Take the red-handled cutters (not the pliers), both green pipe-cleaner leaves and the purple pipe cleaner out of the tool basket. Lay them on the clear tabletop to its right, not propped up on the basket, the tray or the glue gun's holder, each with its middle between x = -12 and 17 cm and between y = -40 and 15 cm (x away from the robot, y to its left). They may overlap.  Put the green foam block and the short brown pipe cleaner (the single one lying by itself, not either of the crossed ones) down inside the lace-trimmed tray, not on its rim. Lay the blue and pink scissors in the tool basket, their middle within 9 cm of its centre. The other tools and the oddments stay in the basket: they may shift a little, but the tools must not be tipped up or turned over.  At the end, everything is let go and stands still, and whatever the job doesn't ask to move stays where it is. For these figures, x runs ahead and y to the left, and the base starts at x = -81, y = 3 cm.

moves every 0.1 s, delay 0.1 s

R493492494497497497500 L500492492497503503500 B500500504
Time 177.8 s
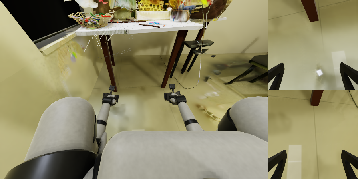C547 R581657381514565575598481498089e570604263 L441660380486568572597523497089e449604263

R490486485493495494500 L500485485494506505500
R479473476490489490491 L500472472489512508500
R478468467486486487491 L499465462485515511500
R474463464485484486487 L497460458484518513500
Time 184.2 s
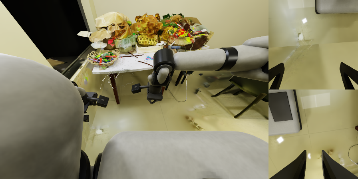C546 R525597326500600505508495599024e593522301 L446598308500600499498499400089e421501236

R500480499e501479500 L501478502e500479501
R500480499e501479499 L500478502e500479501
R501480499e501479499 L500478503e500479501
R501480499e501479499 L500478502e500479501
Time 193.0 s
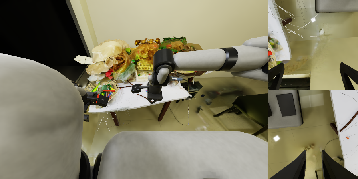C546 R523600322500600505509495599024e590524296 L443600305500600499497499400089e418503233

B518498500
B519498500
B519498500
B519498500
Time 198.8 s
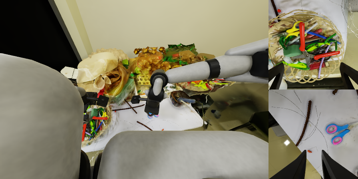C546 R521618307499600496535504593022e580522298 L444600304500600499498499400089e419503232

R487529494504512499500
R489530493502506499500
R493526494500504500500e470506507
R499520496
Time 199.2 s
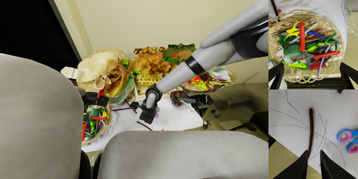C546 R519631305500600500548500588020e561511299 L444600304500600499498499400089e419503232

R495508499
R496503498
R498500499
R498500498
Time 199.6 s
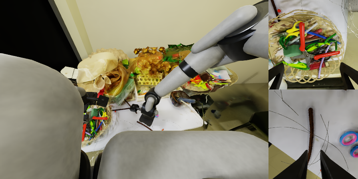C546 R517632305500600500548500588020e557512300 L444600304500600499498499400089e419503232

R498500498
R498500498
R498499499
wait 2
R500502499
R499505499
R499507499
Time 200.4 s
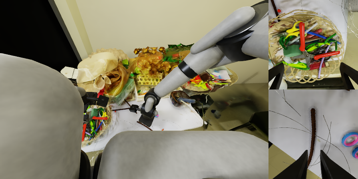C546 R516633304499600499548501588020e556513301 L444600304500600499498499400089e419503232

R501507500e489500500
R501507500e489499500
R499505500
R499505502
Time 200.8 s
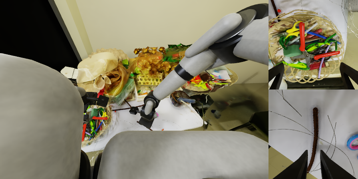C546 R517637304500600499548501588020e554515302 L444600304500600499498499400089e419503232

R500506501
R501507500
R500507500
R501507501
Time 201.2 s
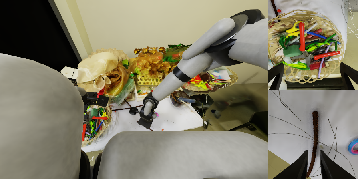C546 R516639304499600499548501588020e553517302 L444600304500600499498499400089e419503232

R502507501
R501507501
R500507501
R500507501
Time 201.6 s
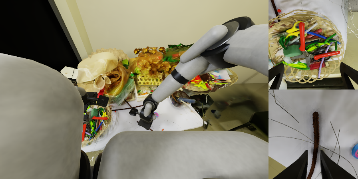C546 R516642303499600499549502587020e553519303 L444600304500600499498499400089e419503232

R501505502
R501505502
R501506502
R501507501
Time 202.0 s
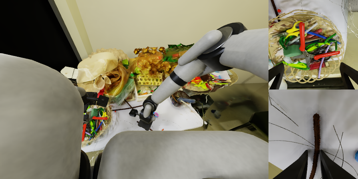C546 R516645303499600498549502587020e552521304 L444600304500600499498499400089e419503232

R501507502
R500500500
hold
R500499500
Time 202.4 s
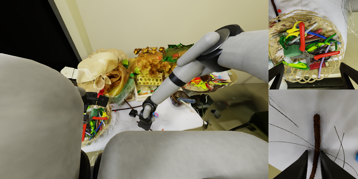C546 R516645303500600499549501587019e552522304 L444600304500600499498499400089e419503232

R500499500
hold
R501499502500500500481
R501499501500500500481
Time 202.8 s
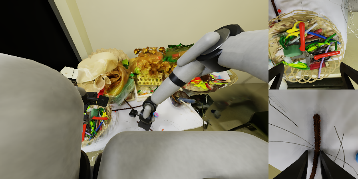C546 R516645303500600499549501587007e552522304 L444600304500600499498499400089e419503232

R500500500500500500494
R501500501500500500495
R501500501500500500495
R500499500500500500495
R501487502500499500495
R502475506501497499495
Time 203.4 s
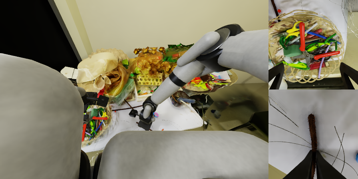C546 R516644303499600499548501588006e552519303 L444600304500600499498499400089e419503232

R505462515501495499495
R506455522501493500495
R507461523502494500495
R506471517502496500495
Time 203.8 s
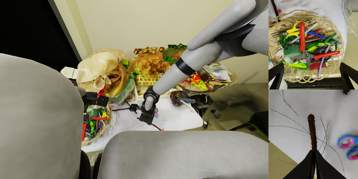C546 R518628310500600499541500591006e553508298 L444600304500600499498499400089e419503232

R502486507
R501495501
R500498501
R500498501
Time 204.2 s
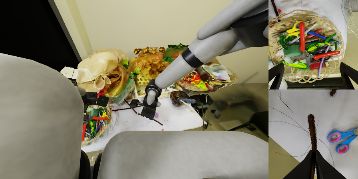C546 R519625311500600499539501592006e554503296 L444600304500600499498499400089e419503232

R499498501
R499498501
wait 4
R506500512501496500495
R511500523502493500495
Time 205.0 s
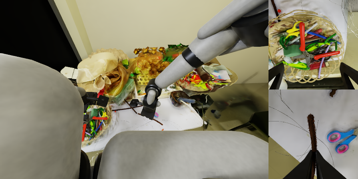C546 R519625311499600499536501593006e555503295 L444600304500600499498499400089e419503232

R521499544504489499495
R529499556504485499495e521507503
R533499562505484498495e526511505
R531502559504485499495
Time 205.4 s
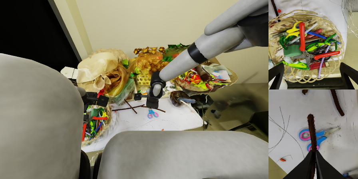C546 R528624334500600506515494599006e559504296 L444600304500600499498499400089e419503232

R530503556503483499495
R529502557503482499495e516517507
R529502558504483498495e518522509
R529505556503484499495
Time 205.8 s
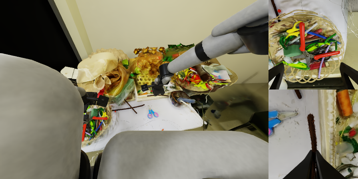C546 R539623359500599513488487598006e564510298 L444600304500600499498499400089e419503232

R525521543502488498495
R516536531501492498495
R501545508498495500495e502542514
R493542497497498501495e504535509
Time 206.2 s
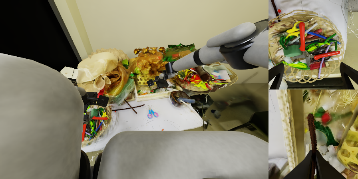C546 R547634375500599517475484595006e566523303 L444600304500600499498499400089e419503232

R497530496
R503522500
R500512500500500500514
R497505500500499501512
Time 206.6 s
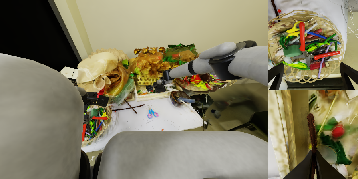C546 R549641374501599516476485596007e566530305 L444600304500600499498499400089e419503232

R495502499500499501510
R496502499
R497502499
R496502499
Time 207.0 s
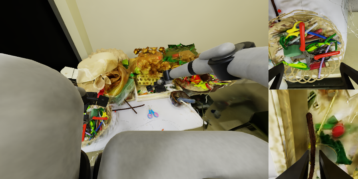C546 R548641375501599516475485596016e566530305 L444600304500600499498499400089e419503232

R497502499
R498502499
R499502499
hold
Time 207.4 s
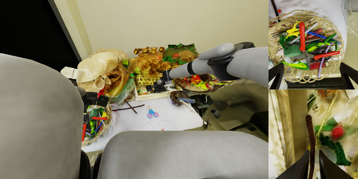C546 R548641375501599516475485596016e566529305 L444600304500600499498499400089e419503232

R499501498
hold
R500490498 L499502501
R500478496 L499504502
R499458491 L499506504500500500488
R504442491 L498509505500500500488
R515434488501503499500 L497511507500500501483
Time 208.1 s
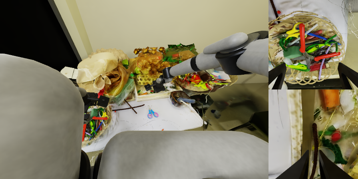C546 R544629369498599514473486595016e570520301 L444602305501600499497499400077e418504234

R520435482501505499500e524450469 L497512509501500501489
R535448477500510499500e531461465 L496515510501500500480
R548459478499514501500 L495517510500500500486
R561472476498517501500 L495518511500501501480
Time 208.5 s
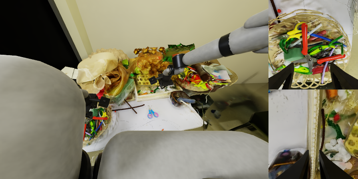C546 R553610359498599512482488598016e579504290 L443608308501600498498498400050e416507239

R564479476497518501500 L497518511501501501487
R562481475497518501500 L497517509501500500485
R559481475498518501500e532494463 L497517507501500500492
R560481475498518501500e532497462 L497515506501500501491
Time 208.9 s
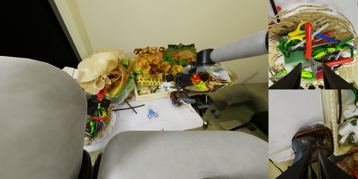C546 R578604349500600507507493599016e589499277 L441615311501600499497499400029e414511244

R561482476498518501500 L498514505e503505511
R561484473497518500500 L498513504e504503510
R560482474497518500500 L500506510
R554481479498517500500e517502469 L504501514504502500500
